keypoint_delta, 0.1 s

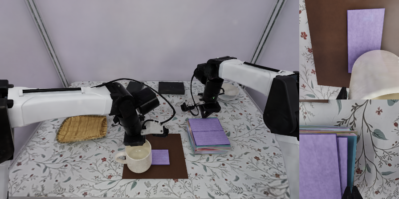R 236 499 481, -1 100 -1, -4 1 100, 0. L -42 493 342, 16 98 12, -1 12 -99, 10. Camera 578, -1 64 77, 100 1 0

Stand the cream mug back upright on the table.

R500500500500500500500500500 L466477495517494519516495499
